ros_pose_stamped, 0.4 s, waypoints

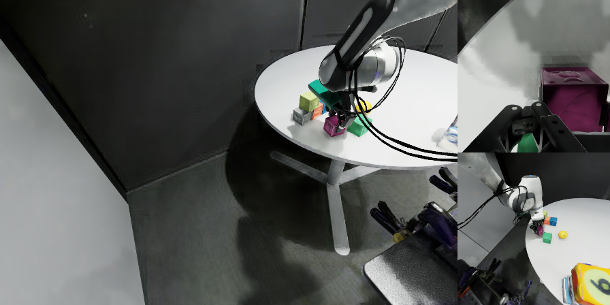R 605 -39 38, 2 0 -100, 98 -18 2, 49. Camera 134 551 614, 67 -23 -70, -43 -90 -11
pose: {position: {x: 0.6052, y: -0.0386, z: 0.0380}, orientation: {x: 0.769, y: 0.639, z: 0.007, w: 0.005}}
gripper: {position: 0.0487}

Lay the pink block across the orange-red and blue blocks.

pose: {position: {x: 0.6944, y: -0.0816, z: 0.1752}, orientation: {x: 0.688, y: 0.726, z: 0.000, w: 0.000}}
gripper: {position: 0.0086}
